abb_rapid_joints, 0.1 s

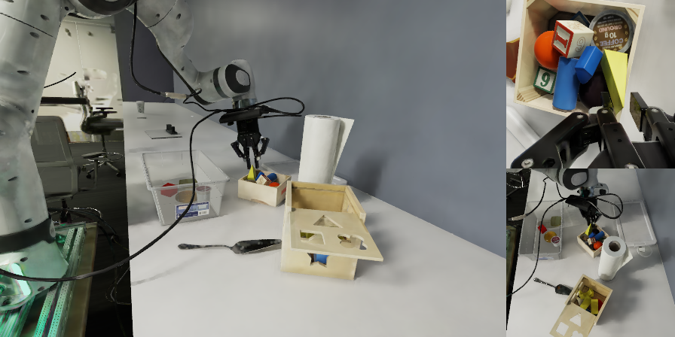R joints 9 20 10 -107 -26 121 -14, 603 124 85, 4 -30 -95, -73 64 -24, 25. Camera 217 -640 351, 43 85 -31, 90 -44 4
MoveAbsJ [8.6,19.7,10.0,-106.9,-25.6,121.1,-13.9], vmax, fine, tool0;
g_MoveTo 24.8;

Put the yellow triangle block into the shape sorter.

MoveAbsJ [8.1,19.0,10.0,-108.8,-25.8,123.4,-14.5], vmax, fine, tool0;
g_MoveTo 25.0;
